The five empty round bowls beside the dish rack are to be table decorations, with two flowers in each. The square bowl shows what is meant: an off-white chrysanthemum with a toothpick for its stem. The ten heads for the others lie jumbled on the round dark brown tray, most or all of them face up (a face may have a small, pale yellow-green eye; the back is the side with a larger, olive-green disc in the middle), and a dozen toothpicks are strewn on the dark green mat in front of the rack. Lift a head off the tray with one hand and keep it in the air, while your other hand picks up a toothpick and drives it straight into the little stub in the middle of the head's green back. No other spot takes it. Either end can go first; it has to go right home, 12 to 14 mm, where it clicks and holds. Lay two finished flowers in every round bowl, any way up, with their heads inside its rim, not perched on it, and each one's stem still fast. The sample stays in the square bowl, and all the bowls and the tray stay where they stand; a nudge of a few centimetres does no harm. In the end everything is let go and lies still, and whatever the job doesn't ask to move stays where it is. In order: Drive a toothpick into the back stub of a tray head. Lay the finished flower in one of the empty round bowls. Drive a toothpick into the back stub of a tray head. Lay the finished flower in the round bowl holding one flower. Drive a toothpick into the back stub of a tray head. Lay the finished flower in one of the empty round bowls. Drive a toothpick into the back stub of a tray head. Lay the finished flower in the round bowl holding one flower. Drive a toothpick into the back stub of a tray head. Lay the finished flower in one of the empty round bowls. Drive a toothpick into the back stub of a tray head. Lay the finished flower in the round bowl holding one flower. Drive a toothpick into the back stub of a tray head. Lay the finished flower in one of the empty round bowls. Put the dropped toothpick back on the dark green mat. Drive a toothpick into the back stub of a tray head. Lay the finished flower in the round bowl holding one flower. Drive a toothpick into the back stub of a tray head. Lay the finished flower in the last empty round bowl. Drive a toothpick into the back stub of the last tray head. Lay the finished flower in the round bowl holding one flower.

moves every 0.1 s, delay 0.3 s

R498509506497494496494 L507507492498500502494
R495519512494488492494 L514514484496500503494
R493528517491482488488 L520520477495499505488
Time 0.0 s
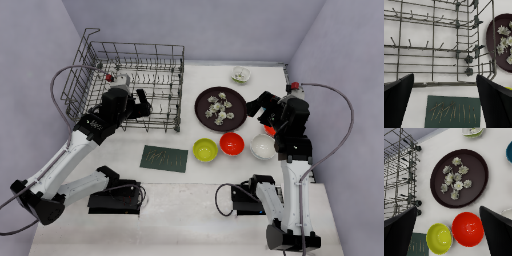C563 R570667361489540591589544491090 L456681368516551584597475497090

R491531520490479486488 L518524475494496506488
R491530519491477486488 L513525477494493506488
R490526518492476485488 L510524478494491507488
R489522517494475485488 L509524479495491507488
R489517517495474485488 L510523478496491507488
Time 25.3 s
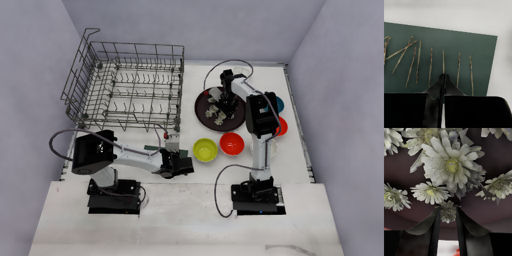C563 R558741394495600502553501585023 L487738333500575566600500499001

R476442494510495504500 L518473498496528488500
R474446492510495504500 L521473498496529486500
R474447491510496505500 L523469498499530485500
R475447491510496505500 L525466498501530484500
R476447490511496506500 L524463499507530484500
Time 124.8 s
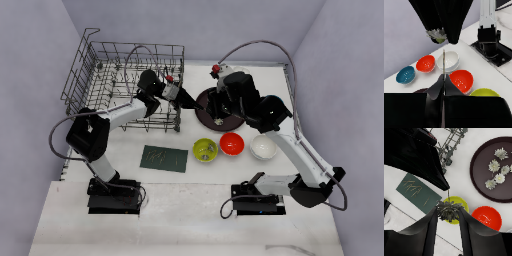C563 R525659354453562563585513550030 L519667357590494458462533414000

hold
R500500498
R501501496499500500500
R501501496
R502501497
R501500498
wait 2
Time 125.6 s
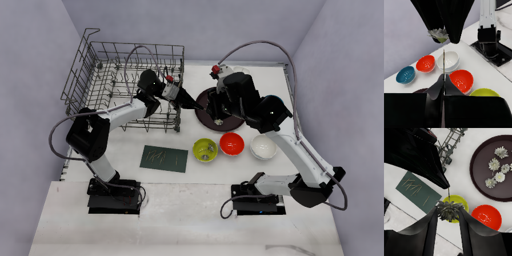C563 R525659353453563563585513550030 L519667357590494458462533414000

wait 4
R500500500
R500502501499499500500
R498505502
R497507503498499498500
R496508503498499498500
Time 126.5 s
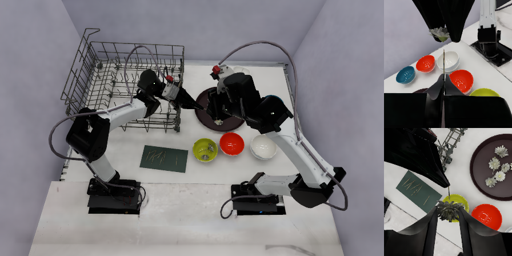C563 R525659353454563563586514550030 L519667357590494458462533414000

R495510504497499498500
R495511505497499497500
R495512506497499497500
R494513507496499497500
R494512507496499497500
R495511506497499497500
R495508504498499498500
R497505503
R498504503
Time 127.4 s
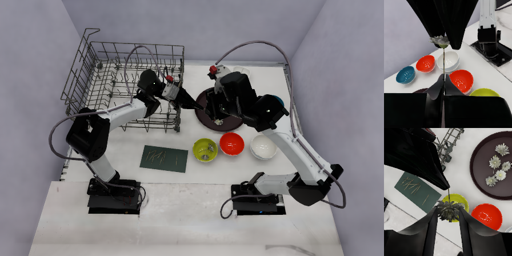C563 R524661354455565561586513550030 L519667357590494458462533414000

R498505503
R498505503
R497505503
R497504502
R497504502
R498503501
R498502501
L500498499
L500498499
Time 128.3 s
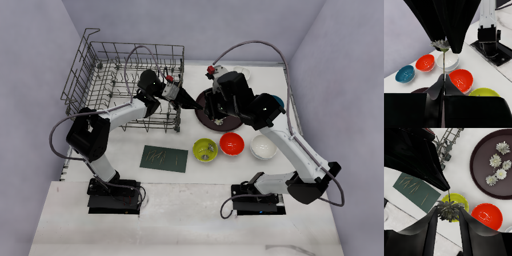C563 R523663355456566560586512549030 L518668358590494458462532413000

L500498499
L500498499
L500498499
L500498499
L500498499
L500498500
L500498500
L500498500
L500498499
L500498499
L500498499
L500498499
R499502501 L500498500
R498503502499500500500 L500498499
R498503502 L500498499
R498503501 L500498499
R498503500 L500498499
R498502500 L500498499
R498502500 L500498499
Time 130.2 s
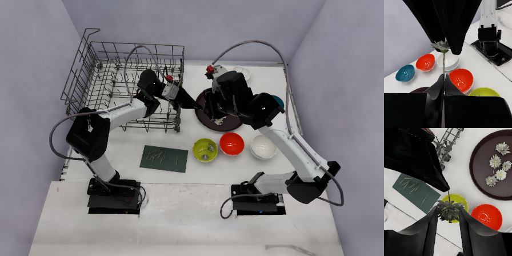C563 R523663355456566560586512549030 L518668358591494458462532413000

R498502499
R500500498
R500500498
R502499497 L500500499499500501514
R502498496 L500500499499500501513
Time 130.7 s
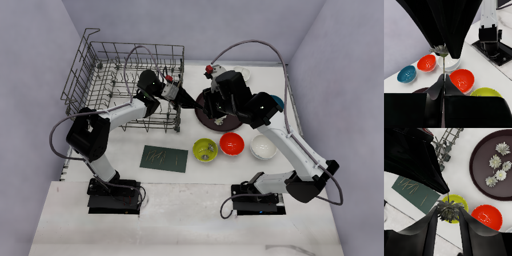C563 R523664356456567560586512549030 L518667358591494458462533413000

R516496497 L498499495493495502511
R533494498501501499500 L495498493486489504500
R545500504501503498500 L498500488482485505500
R550506506502502498500 L503504485480485507500
R546510506502500498500 L509511486480485508500
R541513509503498498500 L508520490479484509500
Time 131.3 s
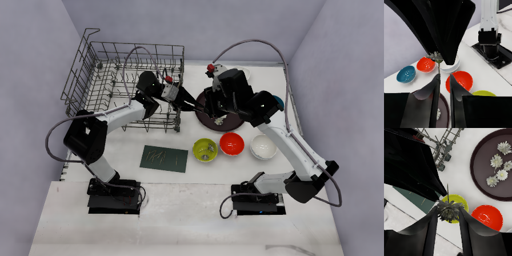C563 R525664358456567559586514549030 L518666356592492462466530411013

R536512511504497498500 L505527493479483511500
R535512512505497498500 L502528494480483511500
R523504506505496499500 L500522499484487509500
R523503507505496499500 L497524499485487509500
R525503509505496499500 L495528499485486510500
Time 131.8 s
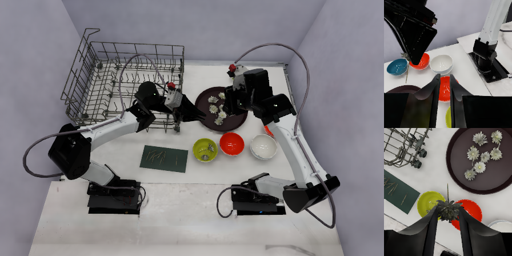C563 R543672364461569561589512543030 L520665347597492477478513403013

R532509512505497499500 L493532494484485511500
R526507508504498499500 L494526495488489509500
R522508508504497498500 L491527497489488510500
R523508511504497498500 L489532498489487511500
R530513515503498498500 L487539494487486513500
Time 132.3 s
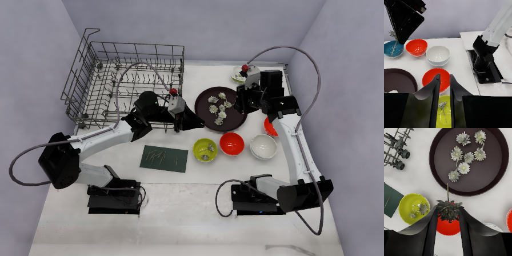C563 R555678371463568563590511542030 L520670342600497492492499400013

R525511511 L489533495489489511500
R523512510502497498500 L487533498490488511500
R523510511503497498500 L484537498490487512500
R529513514503497499500 L481544494490486514500
R524511511 L485536495492490512500
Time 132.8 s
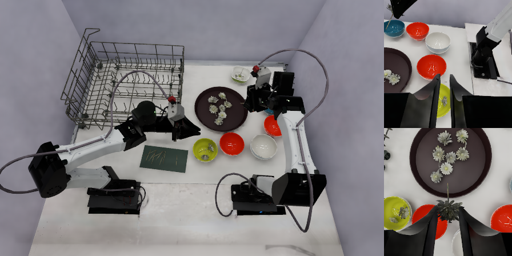C563 R566684376465567565591509540030 L517675339600505503504490401013

R522511511502498499500 L483536497493489512500
R522510511502497498500 L479540499493488513500
R528513515503498498500 L474547495492486515500
R524510510 L479538496493489512500
R523510511 L479537498494489513500
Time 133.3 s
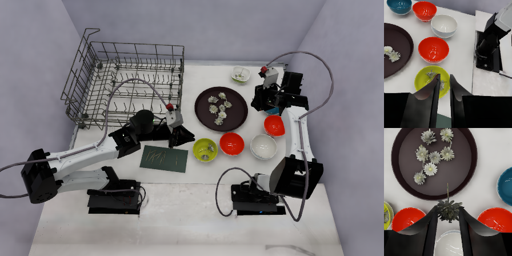C563 R576690383465567566591507541030 L511684336597517516519485403013

R523509512502498499500 L478540499494488514500
R529512516502498499500 L473547497493487516500
R523508512 L478540497494489513500
R523504513503498498500 L481536499493488512500
R524499516505498498500 L484534500492487512500
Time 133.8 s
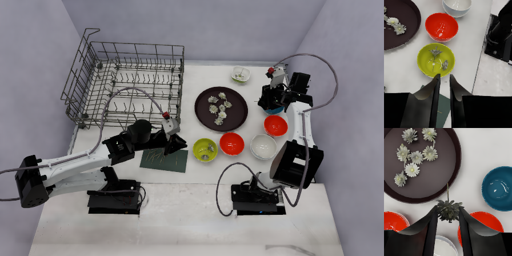C563 R586697388467567567591506540030 L504693334592528526532484407013

R531501521506499497500 L484536498491486513500
R526498517505500498500 L486531500493489511500
R525499518505499498500 L489529501491488510500
R525498520505499498500 L491528502490487510500
R531500524505499497500 L494529500488485511500
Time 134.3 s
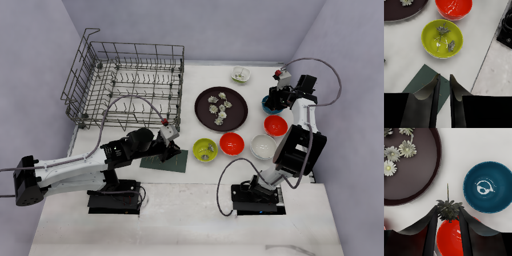C563 R597706393468568566592506538030 L498702331584541535545483412013

R530510522504499498500 L495529499486484512500
R524514519504499498500 L496524501487482511500
R518512516504499498500 L497516503488483508500
R511501512505498498500 L498510504492487505500
R506499509504498498500 L497510504493489505500
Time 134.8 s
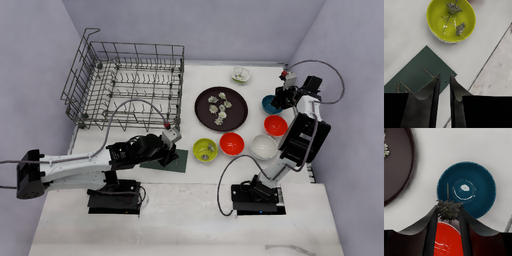C563 R609716400470568567593504536030 L496712329572556541560481422013

R502500507504498499500 L498509503494490505500
R500504505 L500509502494491505500
R498508502 L500509501495492505500
R497509499 L499508502495493504500
R497506499 L499508502496494504500
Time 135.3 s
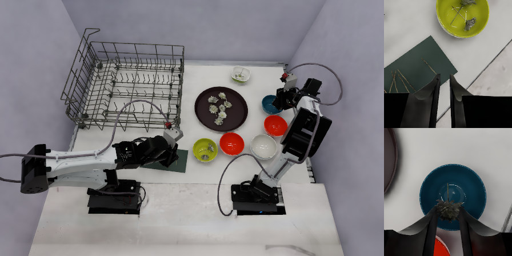C563 R613721404472566569593501537030 L495715330563564545570478432013

R496505499 L499507503496494503500
R496505499 L499507502496494504500
R495506498 L500506502497494504500
R495504498 L500505502497496503500
R495501497 L500504503498497503500
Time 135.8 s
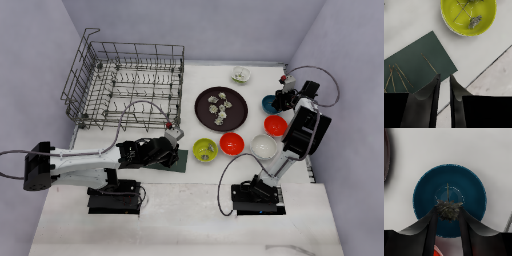C563 R614725406472565570593500537030 L495717329558568545575477438013

R496498497 L499504503499497502500
R496497497 L499504503499498502500
R495497497 L499503503499498502500
R494497496 L500503503
R495497496 L500502503
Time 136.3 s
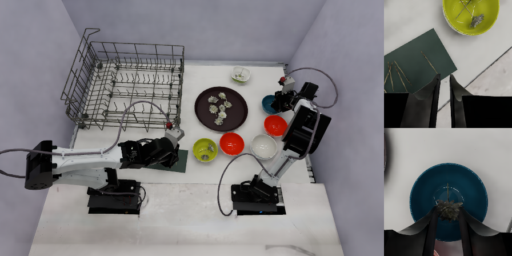C563 R614727406472565571593499537030 L495717329555570546577477441013

R496498496 L500500502
R497497497
R499496498
R500496500
R501495501
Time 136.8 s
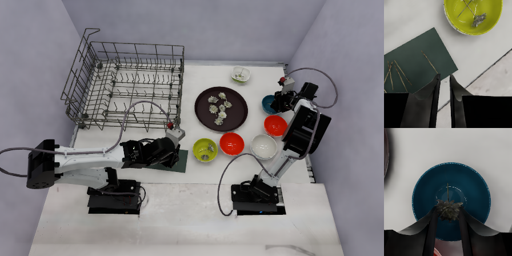C563 R613728405471565570593501538030 L495718329554571545578478441013

R501494502
R502494503
R502494503
R502494503
R501494503
R501494503
R502494503
R502495502
R502496502
R501498501
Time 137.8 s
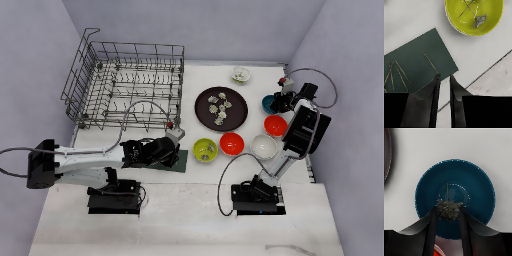C563 R612728404470566569593503538030 L495718329554571546578478442013

hold
hold
hold
R500501500500500500517
R500501500500500500517
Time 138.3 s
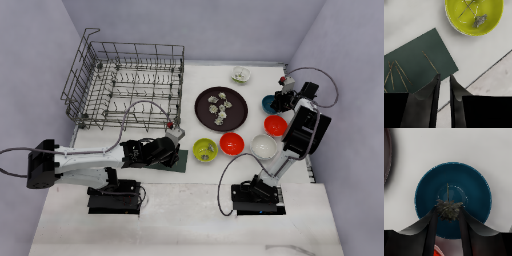C563 R613727405470566570593502538030 L495718329554571546578478442013

R500501500500500500514
hold
hold
hold
hold
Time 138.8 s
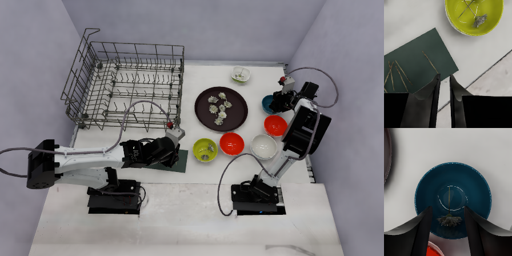C563 R613727405470566570593502538046 L495718329554571546578478442013

R497486497499501500500 L500503499499497502500
R495472494498501499500 L499507499497494503500
R494467493498502499500 L499508499496493504500
R482470490494503498514 L498513499496490506500
R469483485489505498514 L497516497496489507500
R468499484486506499510 L497514497497490506500
R465509482483508499500 L496513498498490506500
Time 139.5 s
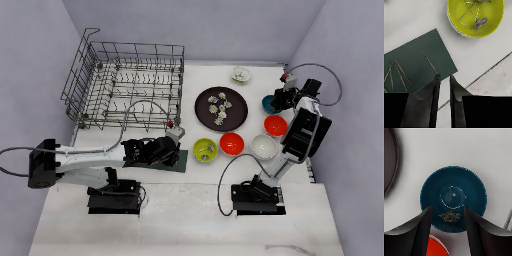C563 R612719405471564571592500538048 L495718330551572546581478446013

R467516480482510498500 L495512499499490506500
R463520478480512498500 L496512499500489506500
R472519479484510498500 L496511498500492506500
R473520477483511498500 L495511499501491506500
R474522476482512497500 L494510500502491506500
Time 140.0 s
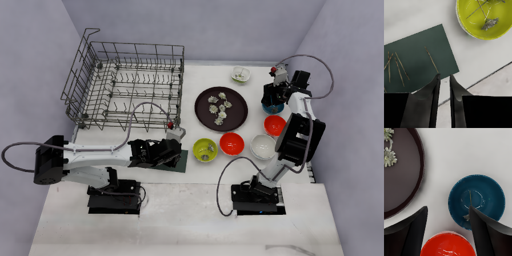C563 R598713403474571565593500537060 L495721329542576549587480455013

R467522476481513496500 L495510500502490506500
R473520479484510497500 L494510500502492506500
R474518479484511496500 L494510500502491506500
R475517479484512495500 L493510500503491506500
R469516479483513494500 L494511500504490507500
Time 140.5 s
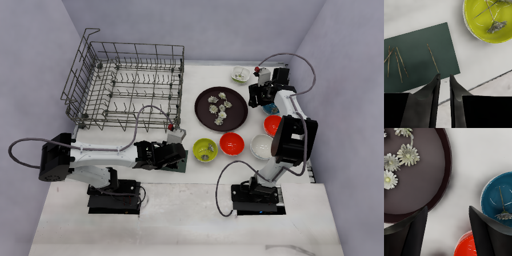C563 R583716400478580556594503533060 L495723329535578552592484463013

R475513484486510495500 L493510500503492507500
R476513486486511495500 L492510501503491507500
R478517485485512494500 L492510501504491507500
R471521483482513493500 L492511500504490507500
R476521484484510494500 L492511500504492507500
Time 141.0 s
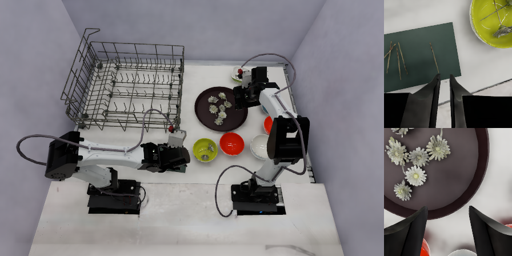C563 R568717395482587546596505529060 L495724329527578556595488471013

R477521484484511493500 L490511501504491507500
R481521484484512492500 L490511501504491507500
R480520485484512492500 L491512501505491507500
R480521485486510492500 L491512500504492507500
R488524484487509492500 L490514501504493507500
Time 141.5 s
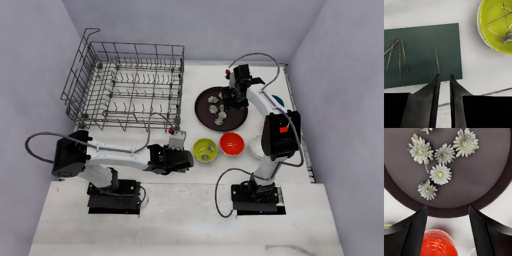C563 R555719392486592536597506522060 L495726329519578560598491480013

R496525487489509492500 L490514501504493507500
R500525490491508492500 L490515501504494507500
R501524492492506493500 L491514500504495507500
R501522492493505493500 L491512501504496506500
R501520493493505493500 L491511501505496506500
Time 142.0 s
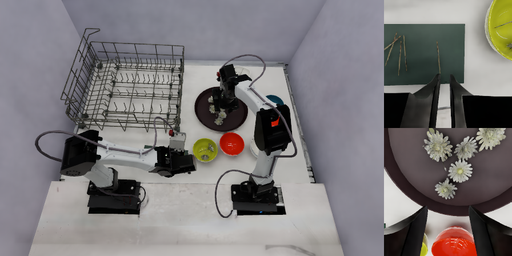C563 R546722389490596527599506516060 L495729329512578562599495488013

R501520494494505493500 L491511501505497506500
R501520494494504493500 L491511501504497506500
R503520493494504493500 L491510501504497506500
R505518494495504493500 L491507501504498505500
R506516495495504493500 L491506501504499505500
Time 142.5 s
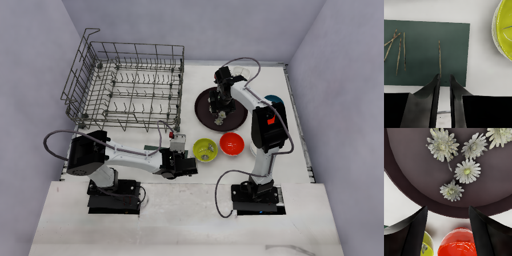C563 R543726388491597523599506514060 L494732328507577563600497492013

R507514496496504493500 L491505501504499505500
R507514496496503493500 L491505501503500506500
R508514496496503493500 L491505501503500506500
R508514496496503493500 L492505501503500505500
R507512495496502494500 L493503501502500504500
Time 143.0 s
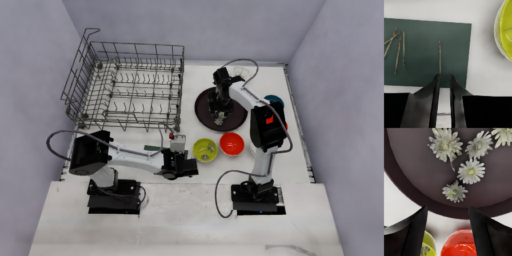C563 R542727387492597522599506512060 L495733329506577564600497494013

R505507496497502496500 L495501501
R504501497 L496501500
R502499499 L498502500
L499502499
hold
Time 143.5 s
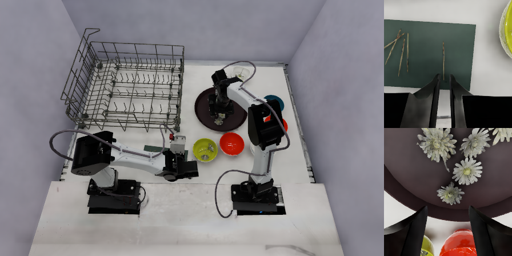C563 R544731386498598519599500510060 L493734329503575566600501494013

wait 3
R500507500497499500500 L499504502
R500514499494499500500 L499507505
R501520498492499500500 L499509506
R501520496492499500500 L498509506
R501517494494499500500 L499509506
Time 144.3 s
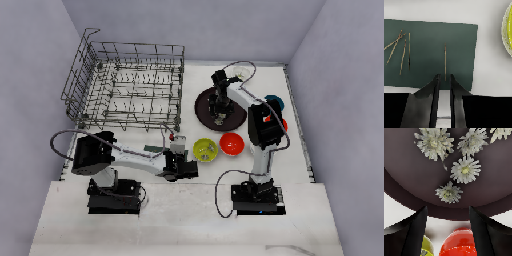C563 R544731386499598518600500510060 L493734329502575566600502494013

R500512497496499501500 L500508506
R500511499 L499508506
R500513499498499502500 L499509506
R500512499 L499507505
R500512499 L499508504
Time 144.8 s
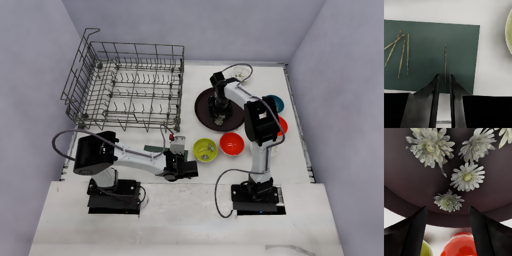C563 R544736386501599512600498510060 L493736330502575566600502495013

R500514498 L499508504
R501515497 L499509504
R502515495497499501500 L499507504
R502514493496499501500 L499505503
R502513493496499501500 L499503503
